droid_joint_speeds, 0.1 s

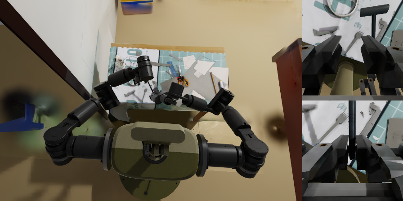R joints -41 99 26 -96 24 101 45, 376 12 75, 40 24 -89, 50 -86 0, 10. L joints -142 -112 148 -82 -33 124 -97, 422 94 158, 9 6 -99, 38 -93 -2, 28. Camera -34 23 1257, 30 1 -96, 6 -100 1

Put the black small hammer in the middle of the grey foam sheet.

[0.07, -0.73, 0.28, -0.36, 0.51, 0.10, -0.34, 1.00, 0.08, 0.31, 0.30, 0.31, -0.49, -0.66, 1.50, 0.62]
